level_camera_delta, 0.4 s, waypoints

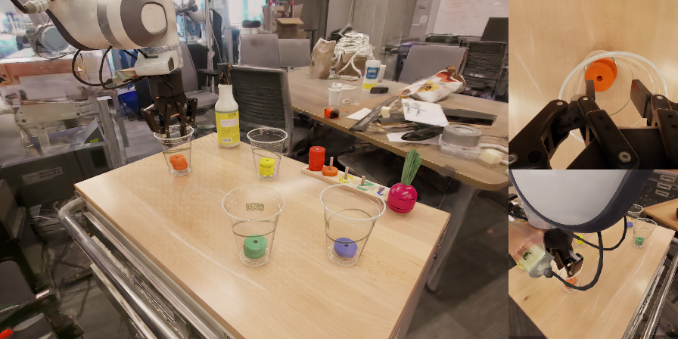R -198 268 662, 1 100 1, 70 -2 71, 42. Camera 355, -1 47 88, 100 2 0

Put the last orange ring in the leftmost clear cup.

R530439492499500501499
